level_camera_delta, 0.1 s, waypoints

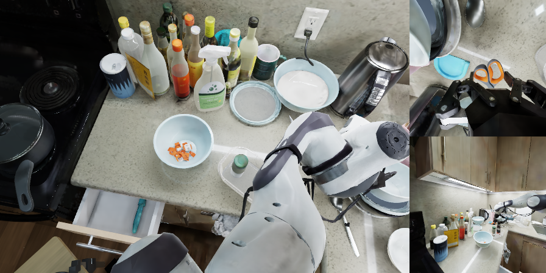R 347 742 303, 2 96 28, -98 8 -19, 74. Camera 805, 1 89 45, 100 -1 0

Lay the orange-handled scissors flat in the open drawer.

R487492498500499504460
